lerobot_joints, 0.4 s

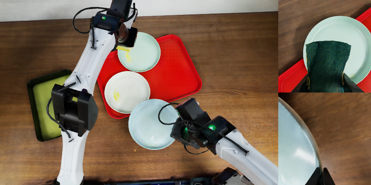R joints 32 66 39 -48 -6 62, 180 -112 86, 16 23 -96, -44 -85 -28, 3. L joints -20 135 133 -60 0 0, 536 54 159, 44 -16 -88, -33 -94 1, 35. Camera 26 25 889, 37 -1 -93, -4 -100 0
{"right_j1.pos": 31.6, "right_j2.pos": 65.9, "right_j3.pos": 38.8, "right_j4.pos": -48.0, "right_j5.pos": -6.4, "right_j6.pos": 61.9, "right_grip.pos": 4, "left_j1.pos": -20.4, "left_j2.pos": 134.9, "left_j3.pos": 133.1, "left_j4.pos": -59.5, "left_j5.pos": 0.2, "left_j6.pos": -0.2, "left_grip.pos": 38}

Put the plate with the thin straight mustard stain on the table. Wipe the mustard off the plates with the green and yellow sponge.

{"right_j1.pos": 52.8, "right_j2.pos": 59.0, "right_j3.pos": 32.7, "right_j4.pos": -47.2, "right_j5.pos": -0.7, "right_j6.pos": 90.3, "right_grip.pos": 0, "left_j1.pos": -19.5, "left_j2.pos": 134.9, "left_j3.pos": 134.3, "left_j4.pos": -60.0, "left_j5.pos": 0.3, "left_j6.pos": 0.8, "left_grip.pos": 31}
